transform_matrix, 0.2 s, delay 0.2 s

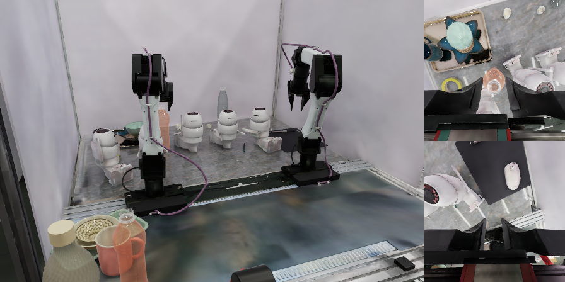R 220 -378 214, 37 -16 -91, -42 -91 -1, 39. L 429 192 204, 66 -17 -73, -25 -97 0, 57. Camera -951 423 584, 88 -30 -37, -32 -95 0
right matrix: 0.829 -0.419 0.372 0.220 -0.385 -0.908 -0.164 -0.378 0.406 -0.007 -0.914 0.214; gripper: 0.039
left matrix: 0.709 -0.248 0.660 0.429 -0.179 -0.969 -0.172 0.192 0.682 0.004 -0.732 0.204; gripper: 0.057

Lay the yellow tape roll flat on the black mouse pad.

right matrix: 0.829 -0.417 0.372 0.220 -0.384 -0.909 -0.164 -0.378 0.407 -0.007 -0.914 0.214; gripper: 0.040
left matrix: 0.716 -0.240 0.655 0.398 -0.180 -0.971 -0.159 0.210 0.674 -0.004 -0.738 0.245; gripper: 0.058
